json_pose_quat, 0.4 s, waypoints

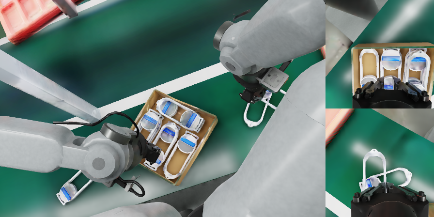R 283 -396 68, -6 -16 -99, -55 83 -10, 5. L 240 -79 86, 11 -14 -98, 75 66 -1, 20. Camera 70 -241 865, 33 14 -93, -28 -93 -23
{"right": {"position": [0.283, -0.396, 0.068], "rotation": [0.050, 0.285, -0.955, 0.069], "gripper": 0.005}, "left": {"position": [0.240, -0.079, 0.086], "rotation": [0.079, 0.408, 0.908, -0.041], "gripper": 0.020}}

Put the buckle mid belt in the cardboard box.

{"right": {"position": [0.280, -0.389, 0.077], "rotation": [0.057, 0.259, -0.962, 0.064], "gripper": 0.000}, "left": {"position": [0.241, -0.066, 0.089], "rotation": [0.079, 0.410, 0.907, -0.041]}}
